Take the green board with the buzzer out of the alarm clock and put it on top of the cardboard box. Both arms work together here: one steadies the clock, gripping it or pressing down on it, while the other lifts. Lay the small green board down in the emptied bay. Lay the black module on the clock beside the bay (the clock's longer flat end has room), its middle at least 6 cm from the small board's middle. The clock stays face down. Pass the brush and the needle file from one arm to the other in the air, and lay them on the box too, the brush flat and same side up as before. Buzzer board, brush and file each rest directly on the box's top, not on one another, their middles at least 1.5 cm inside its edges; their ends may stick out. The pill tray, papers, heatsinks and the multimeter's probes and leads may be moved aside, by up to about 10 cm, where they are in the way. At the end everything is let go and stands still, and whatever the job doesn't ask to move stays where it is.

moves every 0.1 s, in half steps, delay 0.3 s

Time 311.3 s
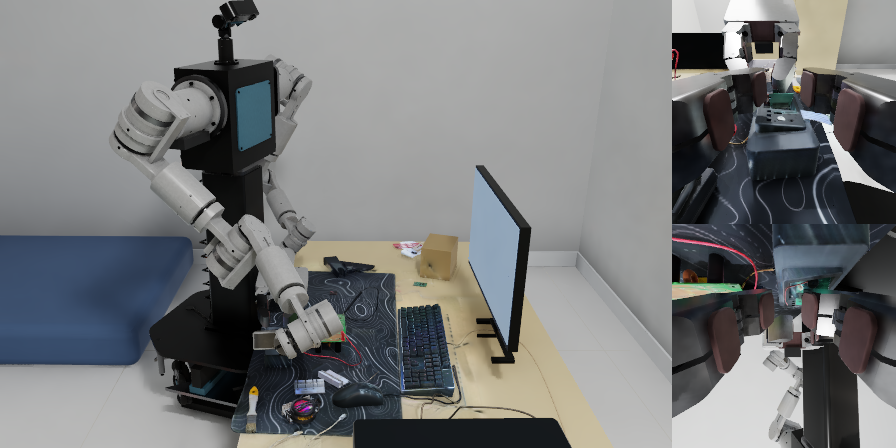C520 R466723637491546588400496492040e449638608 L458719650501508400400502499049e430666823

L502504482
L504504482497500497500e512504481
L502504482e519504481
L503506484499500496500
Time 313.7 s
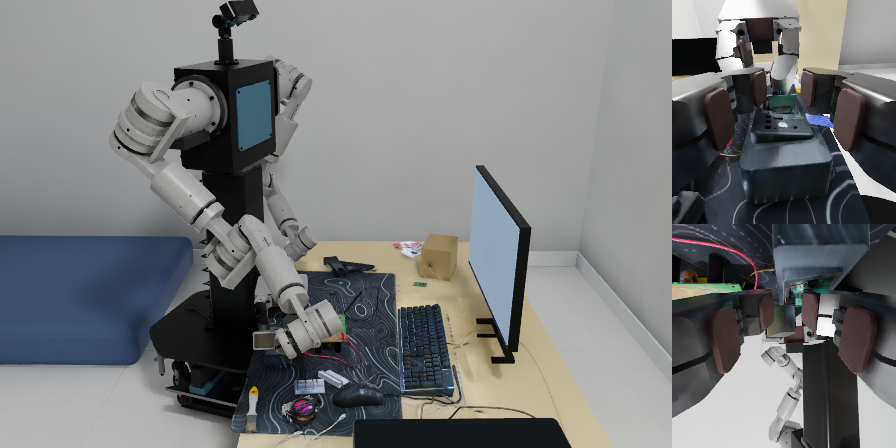C520 R466723637491546588400496492040e449638608 L458721644502505400400506499050e432666814

hold
hold
hold
hold
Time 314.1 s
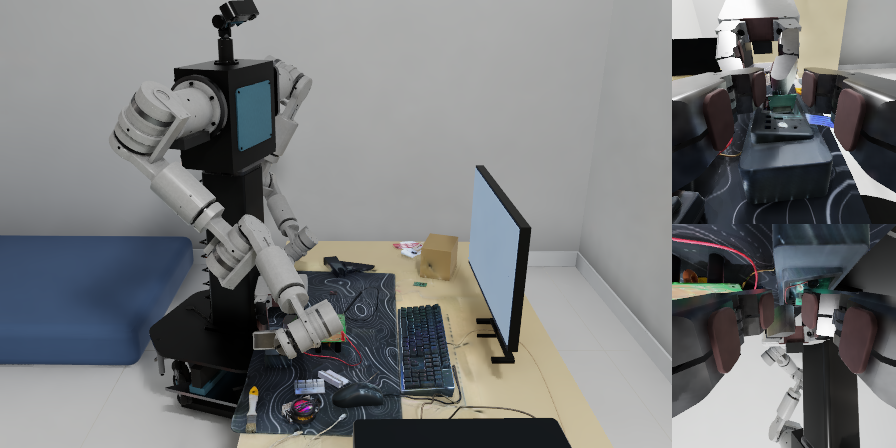C520 R466723637491547588400496492040e449638608 L458721644502505400400506499049e432666814

hold
hold
hold
hold
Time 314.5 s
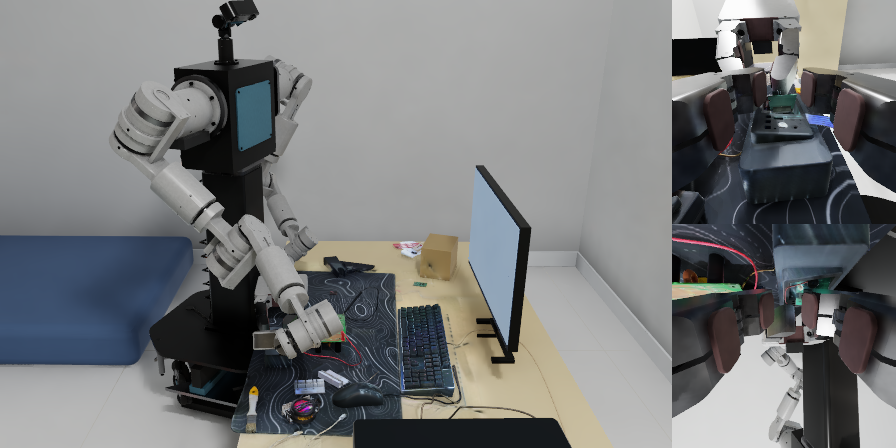C520 R466723637491547588400496492040e449638608 L458721644502505400400506499049e432666814

hold
hold
hold
hold
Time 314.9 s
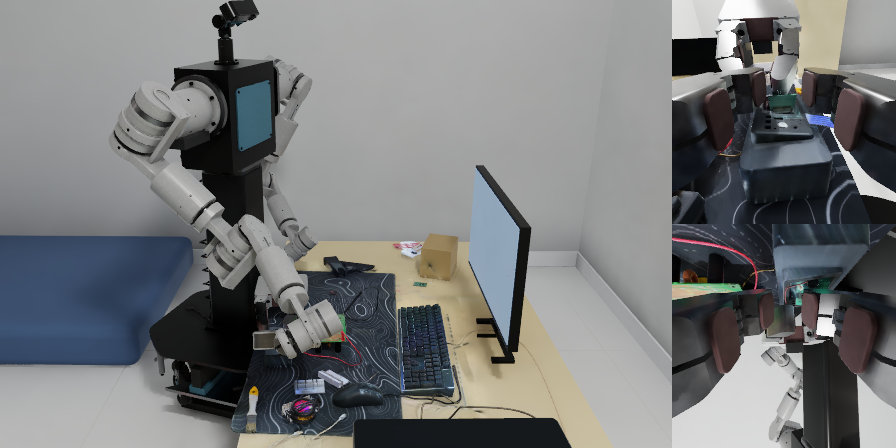C520 R466723637491547588400496492040e449638608 L458721644502505400400506499049e432666814

hold
hold
hold
hold
